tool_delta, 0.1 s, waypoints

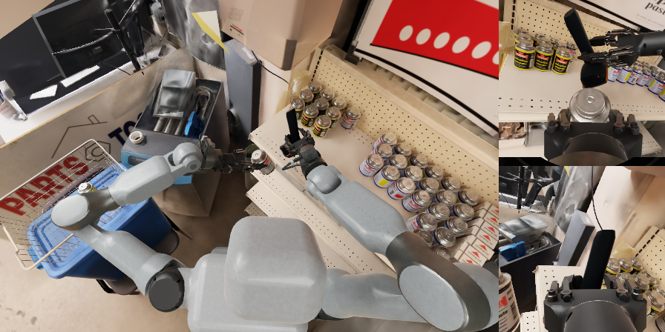R 163 770 546, -16 46 87, 85 -39 36, 54. L 48 830 461, 89 40 22, 37 -34 -87, 65. Camera 945, 0 89 47, 100 0 0

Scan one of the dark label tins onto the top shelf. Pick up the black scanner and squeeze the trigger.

R500500500501500501459 L500499501501501499459
